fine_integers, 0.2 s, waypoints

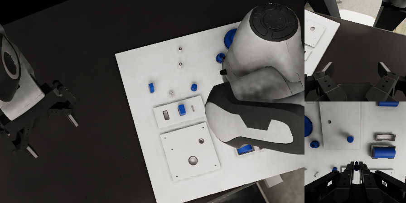R 370 -246 109, 0 2 -100, -99 14 1, 12. L 420 119 189, -46 -12 -88, -26 97 0, 85. Camera 168 33 1017, 28 -13 -95, -42 -91 0
37043,-24575,10936,-20502,23672,285,1160,42048,11930,18944,3488,-26259,827,8488

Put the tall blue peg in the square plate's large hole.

35048,-21219,11249,-20262,23824,427,0,42072,11918,18930,3495,-26263,839,8500
